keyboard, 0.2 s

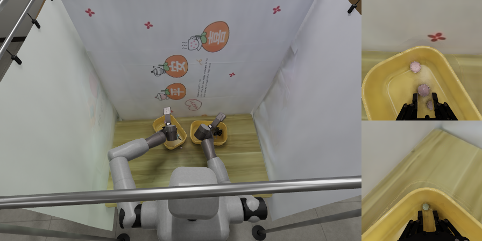R 246 1254 697, 53 71 46, 65 0 -76, 18. L -104 1233 712, -8 79 61, 99 0 13, 25. Camera 1295, -2 85 53, 100 2 0

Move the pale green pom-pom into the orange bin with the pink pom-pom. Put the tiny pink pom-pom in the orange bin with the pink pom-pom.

R> x1 L> d4 r6 s7 k1 q1 x2
